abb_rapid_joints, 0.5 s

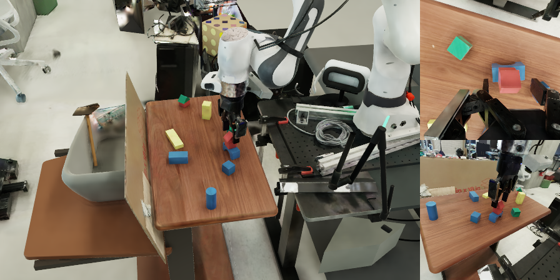R joints -2 15 9 -136 -7 152 -6, 504 61 75, 0 -1 -100, -31 95 -1, 66. Camera 679 1067 913, -8 -76 -64, -99 11 0
MoveAbsJ [-2.4,15.4,8.6,-136.0,-7.0,151.8,-6.1], vmax, fine, tool0;
g_MoveTo 66.0;

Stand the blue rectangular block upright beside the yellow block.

MoveAbsJ [-1.1,18.9,7.7,-127.8,-7.4,155.6,5.0], vmax, fine, tool0;
g_MoveTo 66.2;
